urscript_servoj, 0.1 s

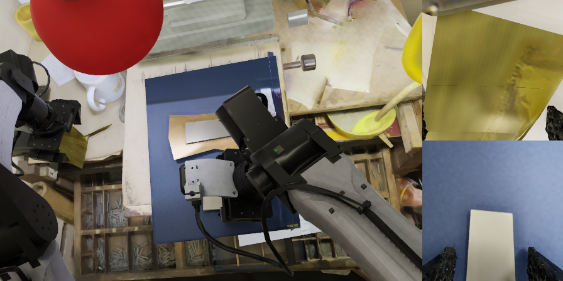R joints 38 109 88 -53 -26 -57, 286 83 128, -7 50 -87, 99 13 -1, 55. L joints 26 142 121 -68 -4 -58, 429 449 19, -1 6 -100, 99 -12 -2, 89. Camera 168 10 710, 35 16 -92, 5 -99 -15
servoj([0.6554, 1.8940, 1.5324, -0.9296, -0.4560, -0.9922]) # right
rq_move(105) # right
servoj([0.4462, 2.4719, 2.1062, -1.1835, -0.0622, -1.0113]) # left
rq_move(14) # left

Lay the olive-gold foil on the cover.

servoj([0.6604, 1.8977, 1.5248, -0.9223, -0.4483, -0.9888]) # right
rq_move(127) # right
servoj([0.4549, 2.4783, 2.0932, -1.1436, -0.0633, -1.0032]) # left
rq_move(36) # left
